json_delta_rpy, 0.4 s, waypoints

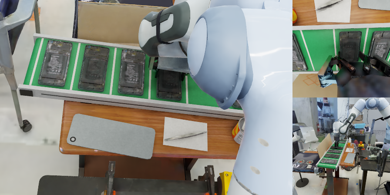R 638 -60 46, 0 -1 -100, 14 99 -1, 75. Camera 1 200 893, 54 -18 -82, -9 -98 15

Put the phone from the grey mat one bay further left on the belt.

{"arm": {"position": {"x": 1.2, "y": 0.3, "z": -0.8}, "rotation": {"roll": 0.3, "pitch": 0.1, "yaw": 0.2}, "grip": 0.71}}
